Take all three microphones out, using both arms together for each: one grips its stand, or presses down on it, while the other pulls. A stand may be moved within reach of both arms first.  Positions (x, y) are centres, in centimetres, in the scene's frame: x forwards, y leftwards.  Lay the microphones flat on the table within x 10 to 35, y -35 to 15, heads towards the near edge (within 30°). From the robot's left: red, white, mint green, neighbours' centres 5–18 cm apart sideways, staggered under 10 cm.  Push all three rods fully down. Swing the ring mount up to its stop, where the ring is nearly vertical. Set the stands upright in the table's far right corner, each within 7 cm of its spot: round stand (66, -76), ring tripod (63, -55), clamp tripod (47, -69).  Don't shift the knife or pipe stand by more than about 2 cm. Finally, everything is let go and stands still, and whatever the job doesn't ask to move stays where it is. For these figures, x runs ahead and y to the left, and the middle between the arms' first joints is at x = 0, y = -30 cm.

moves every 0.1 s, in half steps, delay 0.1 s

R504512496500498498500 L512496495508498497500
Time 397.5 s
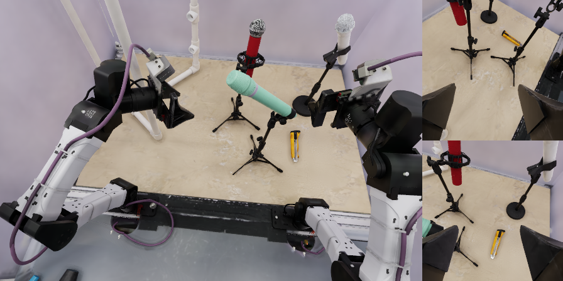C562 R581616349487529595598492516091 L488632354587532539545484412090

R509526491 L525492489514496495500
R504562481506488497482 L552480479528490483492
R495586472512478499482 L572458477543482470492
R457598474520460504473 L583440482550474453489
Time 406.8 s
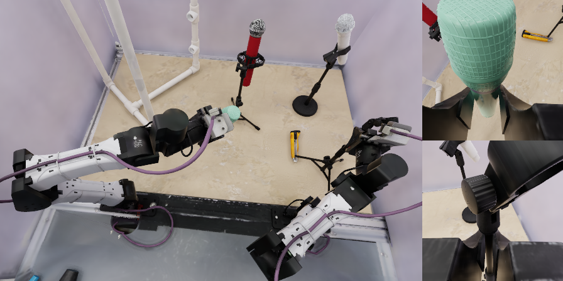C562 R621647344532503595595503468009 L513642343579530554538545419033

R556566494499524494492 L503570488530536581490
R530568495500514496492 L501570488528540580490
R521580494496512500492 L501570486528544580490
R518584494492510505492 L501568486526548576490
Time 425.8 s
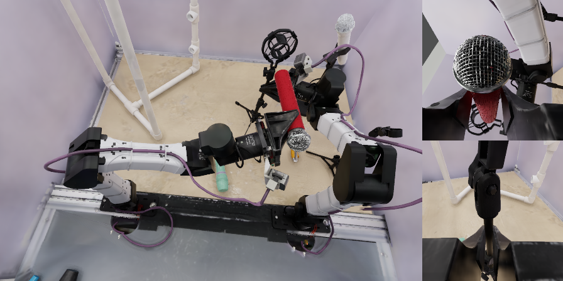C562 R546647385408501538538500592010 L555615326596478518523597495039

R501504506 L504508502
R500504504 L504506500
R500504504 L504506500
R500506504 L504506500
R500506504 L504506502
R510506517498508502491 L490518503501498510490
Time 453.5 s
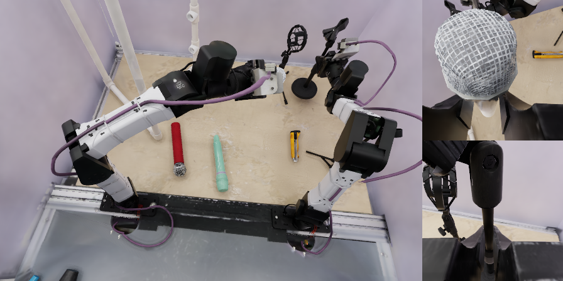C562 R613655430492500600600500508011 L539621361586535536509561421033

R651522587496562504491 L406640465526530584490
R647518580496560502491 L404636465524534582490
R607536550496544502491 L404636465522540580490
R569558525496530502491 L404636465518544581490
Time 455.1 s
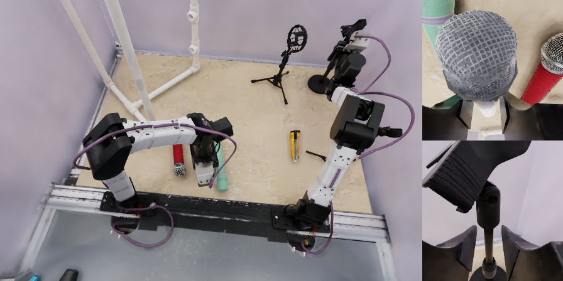C562 R640660447529490595596499471037 L498703342501600500401501483033

R484582439473502511506 L482564500499508508490
R474542418481500510506 L482550500499504506490
R472484404489500507507 L477538494497502508490
R475438408496498504500 L471532487493502511490
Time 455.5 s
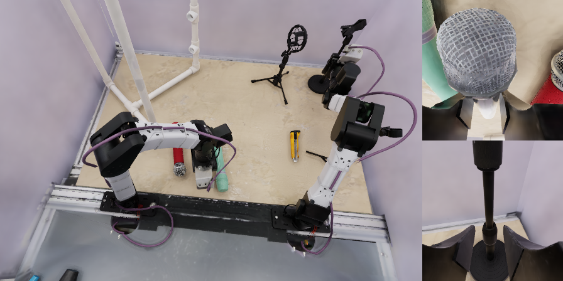C562 R638673440530502596596499470042 L499710343501600502401501487033

R488398425 L468528485491502511524
R500388438493498507500 L466524481491502513524
R506394459485498510500 L464524481489502513523
R508406477477498512500 L464522481489502513500
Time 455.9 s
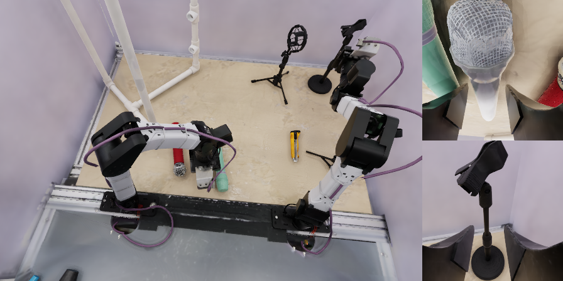C562 R636647427531491595595499469045 L500712344502600504401502487055

R509410507477498512500 L466504483491502511500
R511420525477500512500 L477482488493500509500
R515444547477502512500 L485440491494500505500
R521470566475506513500 L491404493
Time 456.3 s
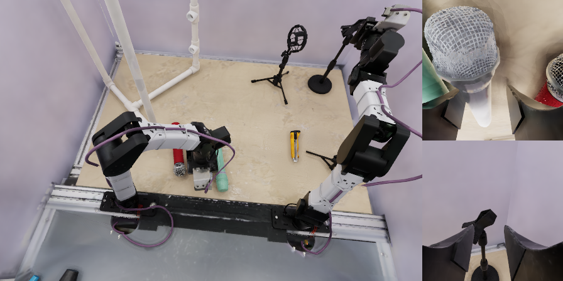C562 R638617427531484594595498468045 L496714343497600501401497488056

R521532572469506515500 L500362498
R521588568462506518500 L502334500
R511622549458502520500 L494354497
R506614536462502518500 L483386490
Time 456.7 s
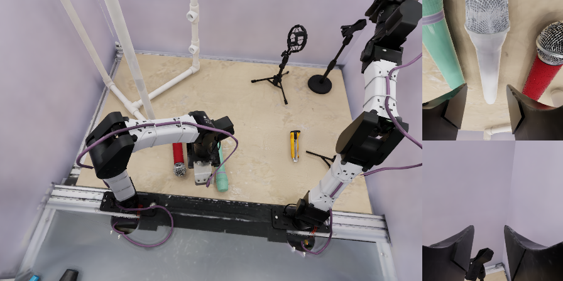C562 R641602433534480592594499465045 L498698344499600501401499489056

R502594522469500515500 L474434484495500507500
R500580518473500513500 L476460484495500507500
R498576518475498511500 L483472490
R498576518475498511500 L493472495
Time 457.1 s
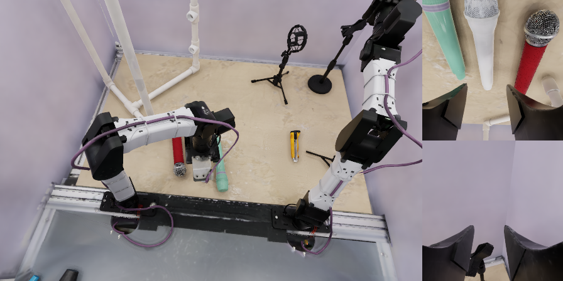C562 R642606435535485592593499464045 L497690343496600500401496489056

R498574518477498510500 L498472498
R497566514481500510500 L500472498501498494500
R499548508485500508500 L502474500501498494500
R498524500492500505500 L500480500
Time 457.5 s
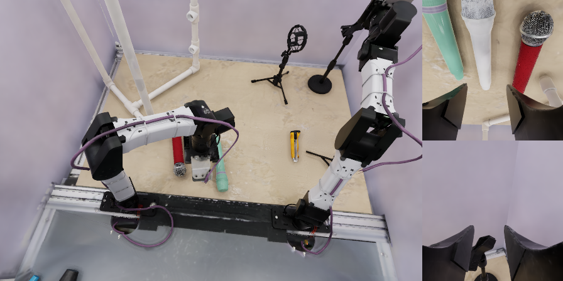C562 R642612437535492593594499465045 L496689342494600498401494489056

R500506496 L500488500
R502498496
R502496496
R502496496
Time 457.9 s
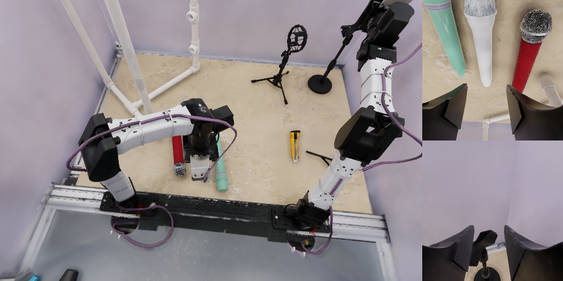C562 R641616438535497594594500465045 L496686342497600499401497489056

R502496496
R502496498
R502496498
R502496498
R502496498
R500496498
R500492498
R500490498
R500488496
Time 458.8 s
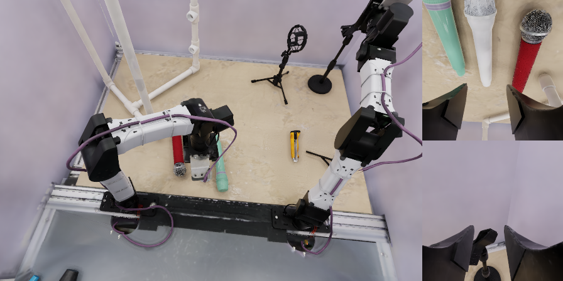C562 R641617438535497594594500465045 L496686342497600499401497488056

R498490498
R498492498
R500492498
R500494496
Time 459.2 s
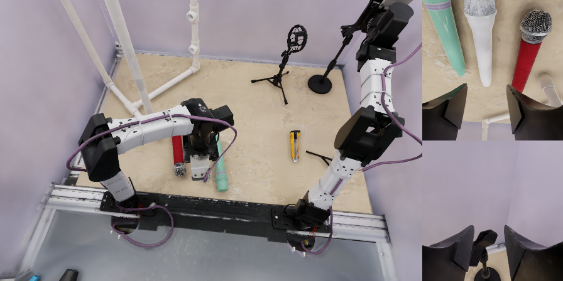C562 R641616438535496594594500465045 L496686342497600499401497488056

R500494498
R498494498
R503496510500500500489
R506498521500500500489
R515502549502500500467
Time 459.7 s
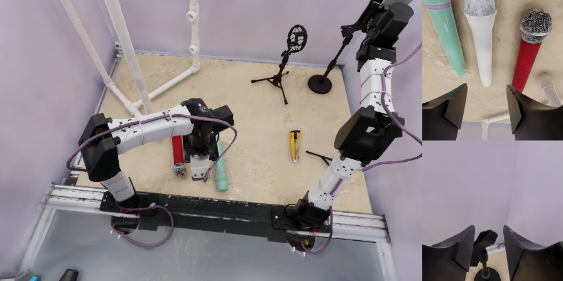C562 R641616438535496594594500465039 L496686342497600499401497488056

R524514576500500500474
R529548594494500501472
R530584600486498505489
R519620574479498506500
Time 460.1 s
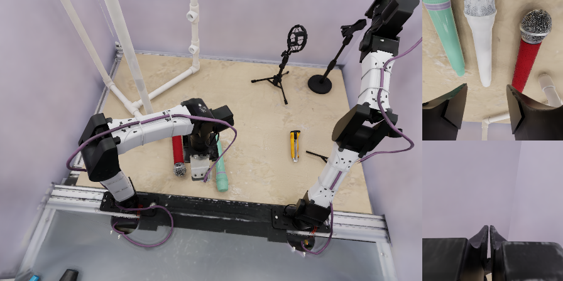C562 R644607445535486593594501465002 L496686342497600499401497488056

R511636547479498506500
R503696532465498512500
R503724528459498514500
R498718518459498514500
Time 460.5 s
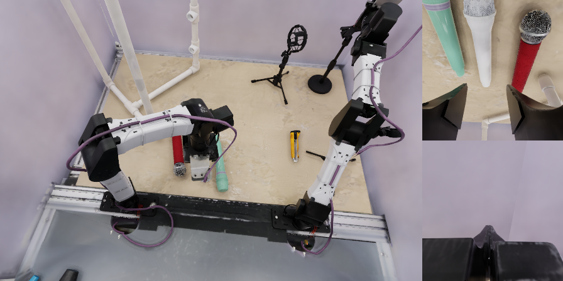C562 R647625453535494593594501465000 L496686342497600499401496488056

R500772518448498519500
R497796514444498520500
R497822510436498522500
R497836508432498525500
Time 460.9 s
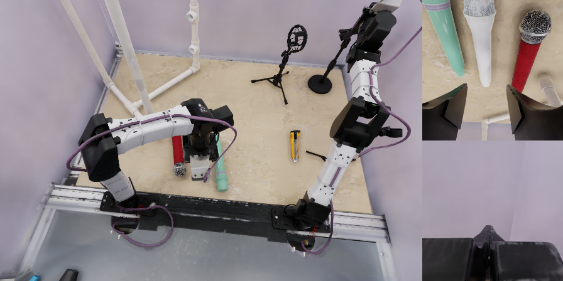C562 R647628452535487593594501465000 L496686342497600499401496488056

R494840505432498525500
R492838499432498525500
R491840493432498525500
R489834491430498525500
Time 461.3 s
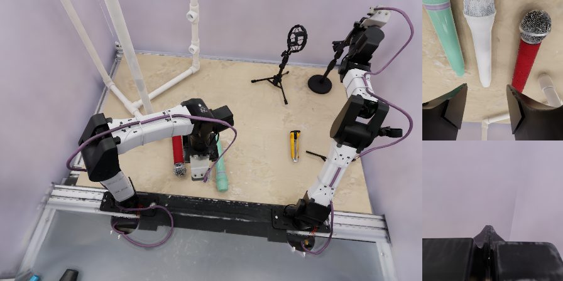C562 R647641452535488593593501464000 L496686342497600499401496488056

R489834489430498525500
R487828489430498525500
R487832487426498525500
R487840487422498528500
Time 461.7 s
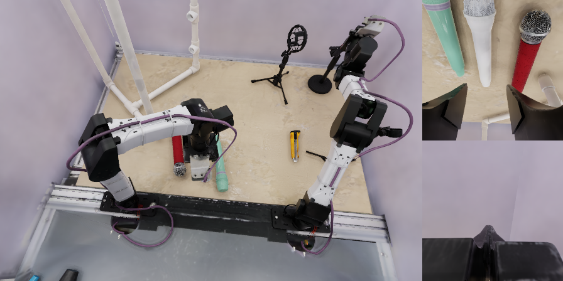C562 R647646451535484592593501464000 L496686342497600499401496488056

R487846487419498530500
R489830493419498530500
R490814497418498528500
R493738507430498525500
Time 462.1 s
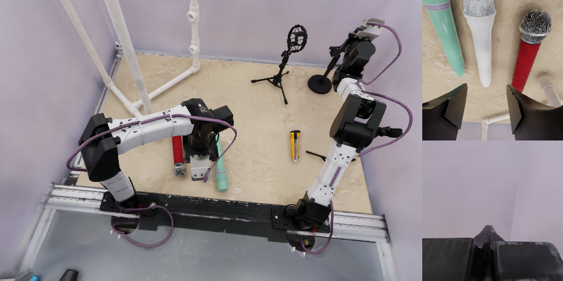C562 R647645450535479591593501464000 L496686342497600499401496488056

R497664514444498520500
R497582514455498515500
R495500515469498511500
R496462504473498509514
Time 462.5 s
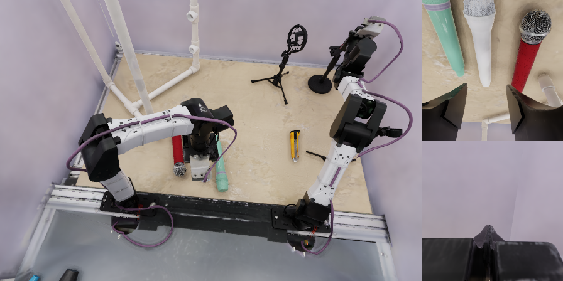C562 R647646451535484592593501464000 L496686342497600499401496488056

R495424494480500506505
R497434450485506508507
R501456407485512510500
R495492366485518512509
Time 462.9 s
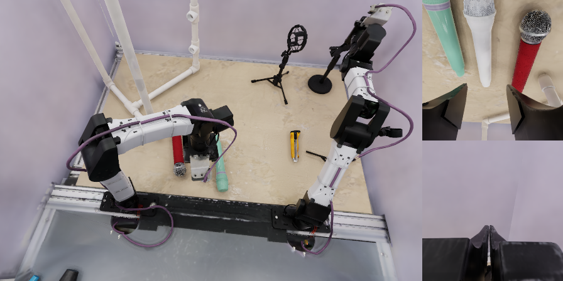C562 R647639450536494593593501464004 L496686342497600499401496488056

R489518348485522512507
R483538345487526509511
R473538348491526507507
R457532354494526505511
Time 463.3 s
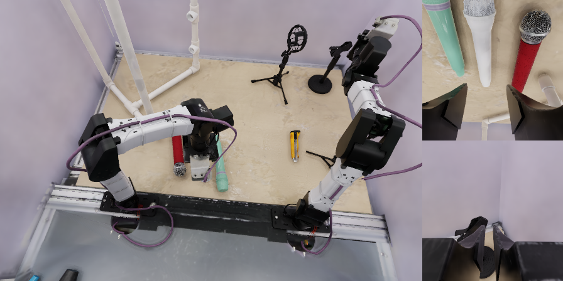C562 R643641426544504589590502455015 L496686342497600499401496488056

R448524356498526502506
R432518362500526500510
R428520364500526500506
R432526362500528498510
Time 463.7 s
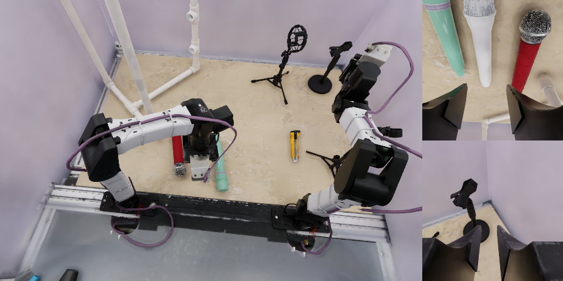C562 R633646401554508584584501446026 L496686342497600499401496488056

R438534359498528498506
R444540357496530498510
R447544355496532498507
R457550350494534497509
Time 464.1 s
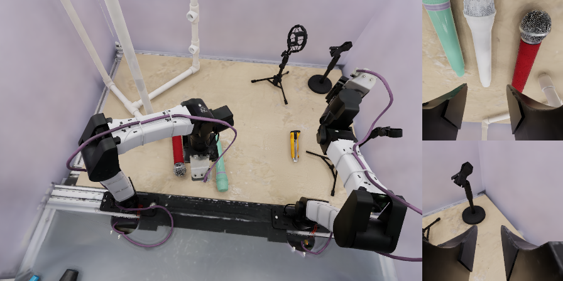C562 R620647379561503579579502439038 L496686342497600499401496488056

R464562343490534497505
R484570337486536497505
R498570335483538496500
R520570339480540496500
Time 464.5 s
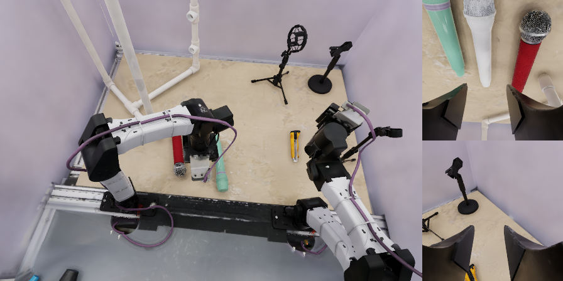C562 R611649355569498573573508432045 L496686342497600499401496488056

R535572348475538492500
R540568379471534491500
R535564410467528487500
R521552452462518486500
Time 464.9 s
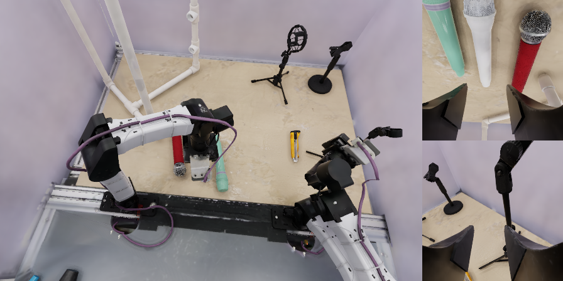C562 R614653332578496562562518423046 L496686342497600499401496488056

R510544477462510484500
R503534492464506485500
R500528498469502487500
R500526500471500489500
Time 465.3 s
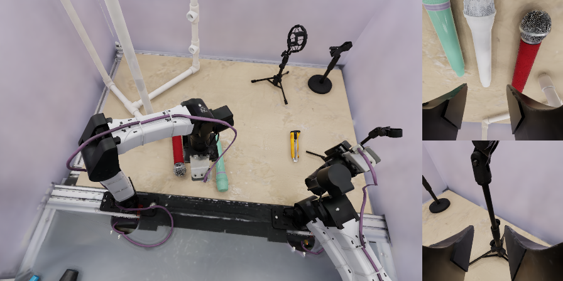C562 R616656327582498557557513419046 L496686342497600499401496488056

R498522502475500488500
R498518504479500490500
R498510504485500493500
R498508502489498495500
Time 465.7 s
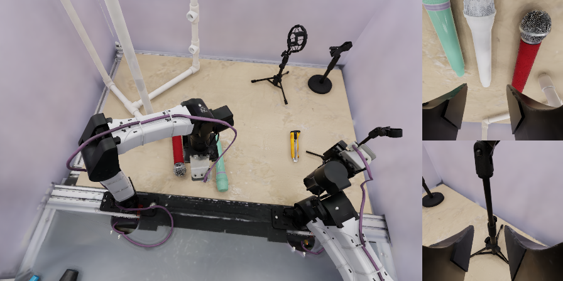C562 R616658328582500557557505418046 L496686342497600499401496488056

hold
hold
R500496500
R500494500
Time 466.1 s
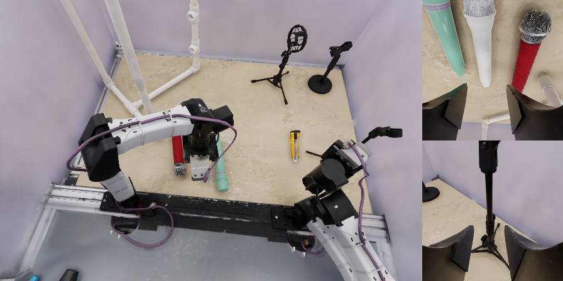C562 R616660328582501557557498418046 L496686342497600499401496488056

R500494500
R500494500
R500494500
R500496502
R500496502
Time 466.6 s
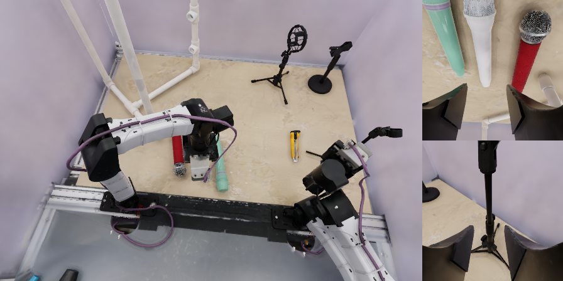C562 R616660328582501557557499418046 L496686342497600499401496488056

hold
R498496502
hold
hold
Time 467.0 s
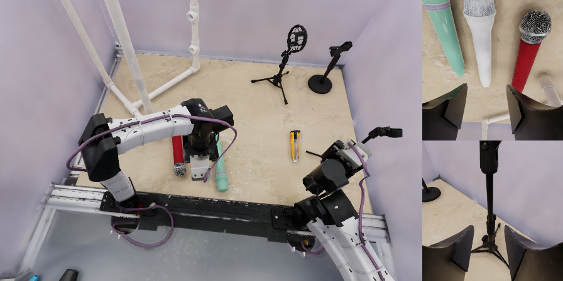C562 R616660328582501558558499418046 L496686342497600499401496488056

R509498505
R517498510
R535498525
R542498540
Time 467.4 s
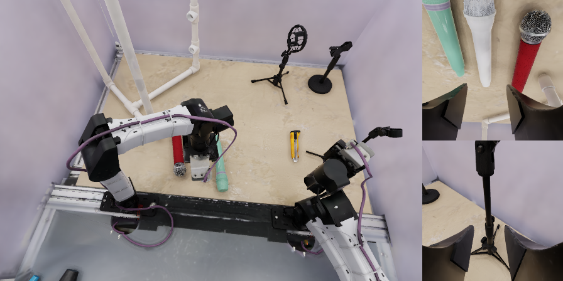C562 R618659328583501556556500417046 L496686342497600499401496488056

R544500556500492500500
R537498569502486502500
R522494564506482501500
R514490555510482501500
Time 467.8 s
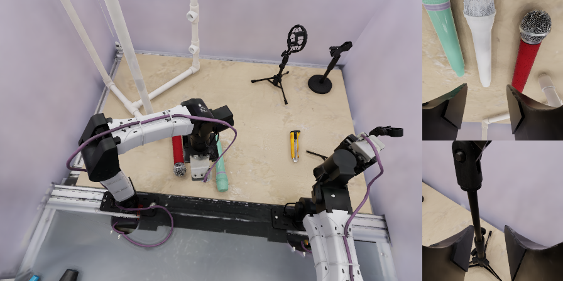C562 R628661332586503550550496414046 L496686342497600499401496488056

R502484538514484501484
R496480524514490501484
R495484515512494501488
R497490508508496501500
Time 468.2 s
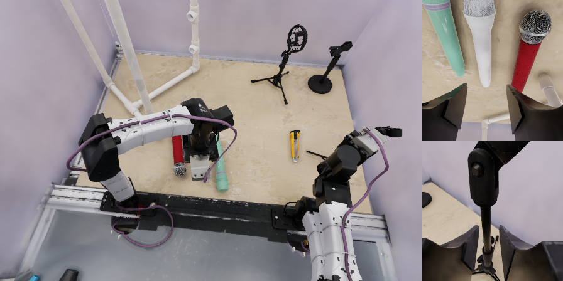C562 R629660336583503556556497417031 L496686342497600499401496488056

R499492506508498501500
R499492506506498501500
R500492504506500501500
R500496502504500502470
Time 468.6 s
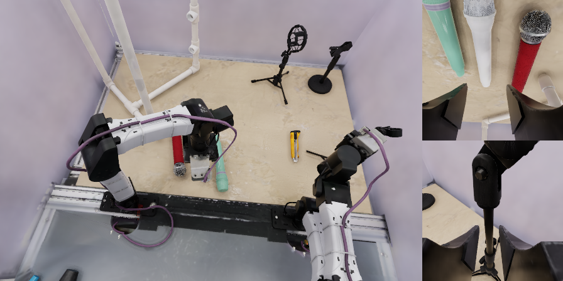C562 R628660337582502557557498418030 L496686342497600499401496488056

R500496502504500502470
R500498500502500500481
R500498500502500500491
R500498500502500500491
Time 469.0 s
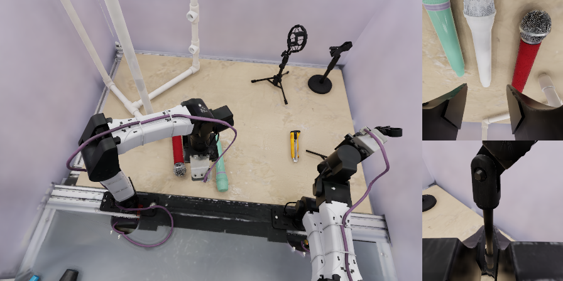C562 R628659337582502557557500418010 L496686342497600499401496488056

R500498500502500500491
R500484500
R500472500506500499491
R500440500508500499491
R500412498508500497491
R497400526508496497491
R491408553508490497491
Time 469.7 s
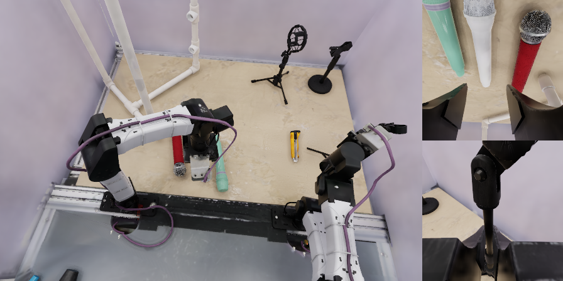C562 R628653338582501557557501418010 L496686342497600499401496488056

R482446600502480498491
R473470633502470498491
R469468654510464497491
R468452660518460496491
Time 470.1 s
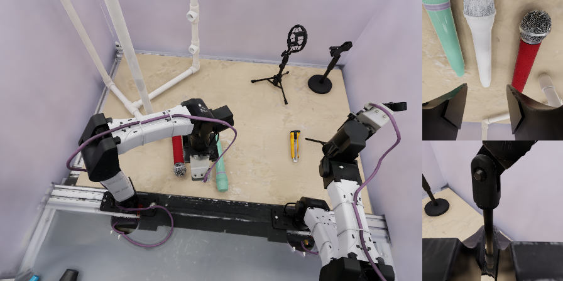C562 R627651353577507564564496423010 L496686342497600499401496488056

R468432662526460495491
R464418662532458495491
R462418667532456495491
R460426665530456495491
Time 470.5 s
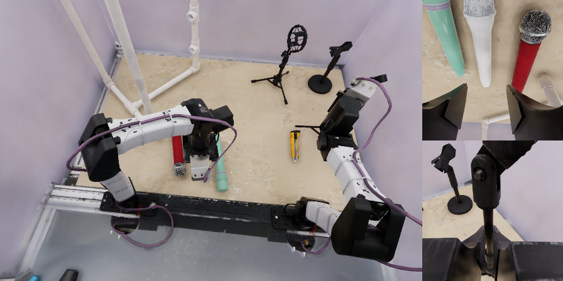C562 R624653378564510576577496436010 L496686342497600499401496488056

R461442649527458493491
R463452630525462493491
R472472583525474493491
R480486546523484494491
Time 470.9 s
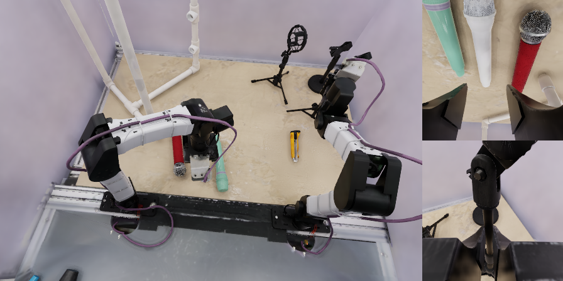C562 R620656400548509587588498452010 L496686342497600499401496488056

R488488517521492494491
R492492503520496494491
R494500497512498495491
R496510496508500495491
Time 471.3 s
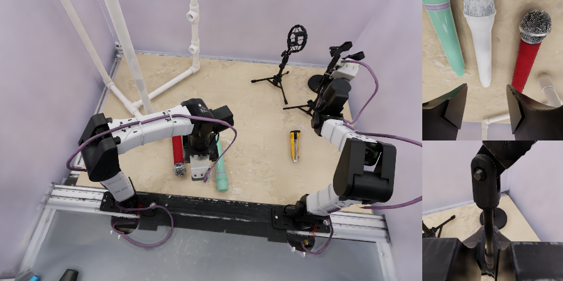C562 R618659404544506590590500456010 L496686342497600499401496488056

R496508496504500498529
R496506496504500498529
R495504494502500498526
R495510492
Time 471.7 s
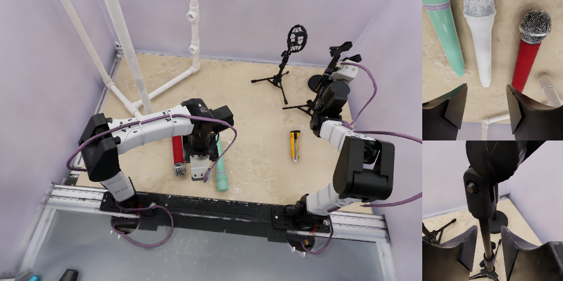C562 R618658405544502590590501456037 L496686342497600499401496488056

R495516492
R495518492
R495518492494500499500
R490512483
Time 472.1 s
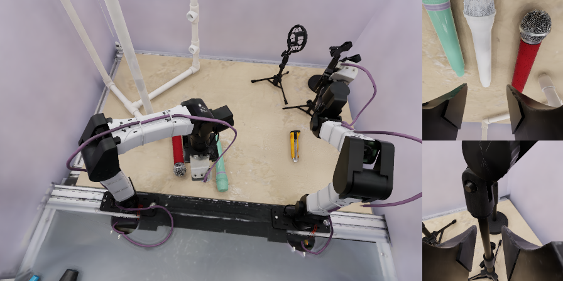C562 R618659404544501590590501456037 L496686342497600499401496488056

R485506473
R474500442498500498506
R466482417502502498506
R471440408508500497507
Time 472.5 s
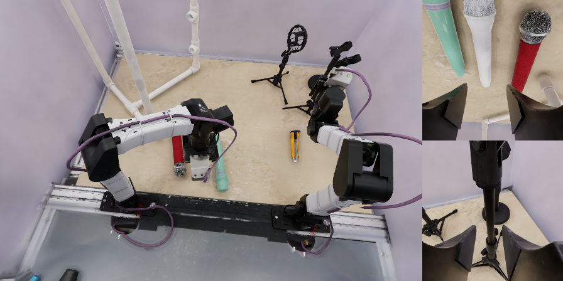C562 R615664402542505591591500458039 L496686342497600499401496488056

R484408415508500497500
R508376437506496497500
R523364449498494498500
R533352471492490499500
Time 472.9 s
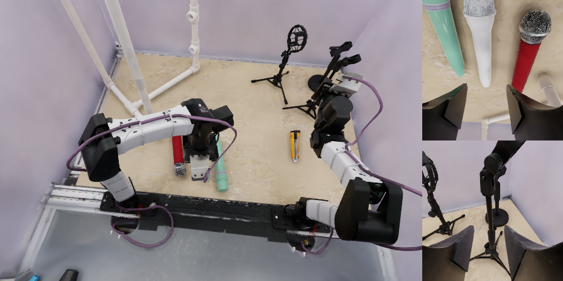C562 R611647388540496592592503460045 L496686342497600499401496488056

R536342482488488499500
R528354499484484500500
R521374512478482502500
R510420521476484504500
